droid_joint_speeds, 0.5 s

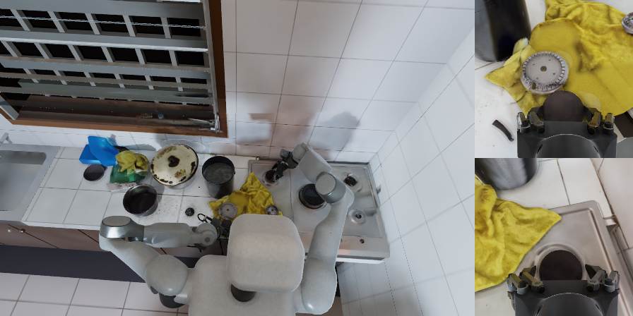R joints 34 69 -114 45 77 -5 -54, 663 -138 22, 7 41 -91, 98 -18 0, 88. L joints -2 -33 76 -129 -98 20 -55, 350 99 1, 48 -23 -85, -45 -89 -1, 75. Camera -112 8 1351, 55 4 -83, 6 -100 0

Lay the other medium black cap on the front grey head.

[0.10, -0.03, 0.00, 0.08, 0.00, -0.04, -0.02, 0.00, -0.02, 0.01, -0.02, -0.06, -0.06, 0.01, -0.07, 0.62]
